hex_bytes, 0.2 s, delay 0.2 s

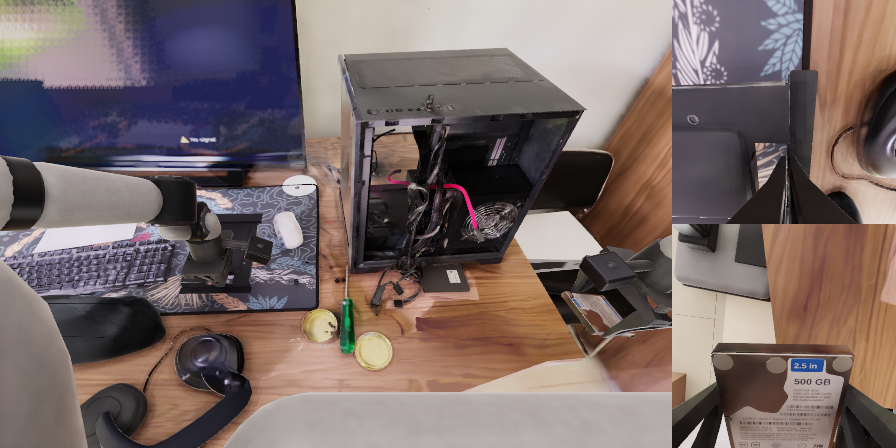R 396 457 263, -34 94 -6, -17 1 99, 69. L -224 533 370, -2 100 -3, 3 -3 -100, 2. Base. Camera 616, 0 71 70, 100 0 0

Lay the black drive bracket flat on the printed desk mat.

8008008008008008005A87DF82E91D7BE8037CBFFF800800800
